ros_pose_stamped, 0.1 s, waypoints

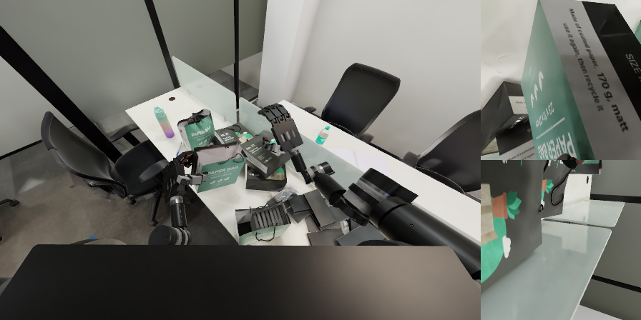R 757 -138 328, 28 96 -6, 93 -25 28, 102, tips -35 86 166, 27 195 216, 24 223 192, 24 241 160. L 522 188 303, 72 -62 30, -65 -45 62, 91, tips -39 -89 162, 18 -197 198, 5 -219 172, 3 -234 140. Base. Camera 113 1 948, 59 0 -81, 0 -100 0
right_pose: {position: {x: 0.7575, y: -0.1380, z: 0.3279}, orientation: {x: -0.515, y: -0.516, z: -0.601, w: 0.327}}
right_gripper: {position: 0.1023}
right_thumb: {thumb_x: -0.0346, thumb_y: 0.0863, thumb_z: 0.1658}
right_index: {index_x: 0.0272, index_y: 0.1955, index_z: 0.2155}
right_middle: {middle_x: 0.0243, middle_y: 0.2229, middle_z: 0.1921}
right_ring: {ring_x: 0.0237, ring_y: 0.2408, ring_z: 0.1604}
left_pose: {position: {x: 0.5216, y: 0.1876, z: 0.3033}, orientation: {x: 0.590, y: -0.004, z: 0.613, w: 0.525}}
left_gripper: {position: 0.0907}
left_thumb: {thumb_x: -0.0394, thumb_y: -0.0895, thumb_z: 0.1620}
left_index: {index_x: 0.0175, index_y: -0.1971, index_z: 0.1985}
left_middle: {middle_x: 0.0054, middle_y: -0.2188, middle_z: 0.1722}
left_ring: {ring_x: 0.0035, ring_y: -0.2339, ring_z: 0.1396}
base: {forward: 0.0000, left: 0.0000, turn_left: 0.000}

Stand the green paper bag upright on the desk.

right_pose: {position: {x: 0.7577, y: -0.1389, z: 0.3277}, orientation: {x: -0.517, y: -0.515, z: -0.600, w: 0.327}}
right_thumb: {thumb_x: -0.0351, thumb_y: 0.0859, thumb_z: 0.1662}
right_index: {index_x: 0.0271, index_y: 0.1955, index_z: 0.2155}
right_middle: {middle_x: 0.0245, middle_y: 0.2230, middle_z: 0.1922}
right_ring: {ring_x: 0.0240, ring_y: 0.2410, ring_z: 0.1605}
left_pose: {position: {x: 0.5247, y: 0.1856, z: 0.2877}, orientation: {x: 0.597, y: -0.020, z: 0.610, w: 0.521}}
left_gripper: {position: 0.0893}
left_thumb: {thumb_x: -0.0393, thumb_y: -0.0893, thumb_z: 0.1623}
left_index: {index_x: 0.0172, index_y: -0.1976, index_z: 0.1989}
left_middle: {middle_x: 0.0057, middle_y: -0.2192, middle_z: 0.1725}
left_ring: {ring_x: 0.0033, ring_y: -0.2343, ring_z: 0.1400}
